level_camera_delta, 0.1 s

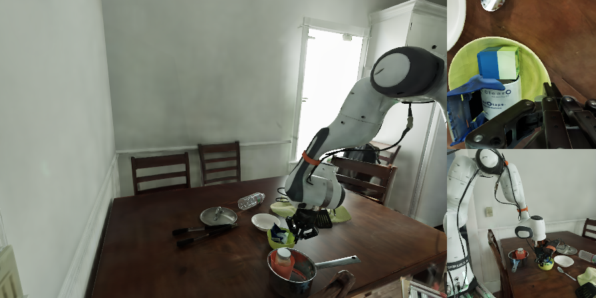R 308 550 777, -18 98 10, 84 21 -50, 3. Camera 598, 1 22 98, 100 -2 0

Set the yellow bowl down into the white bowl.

R499457502500500500497
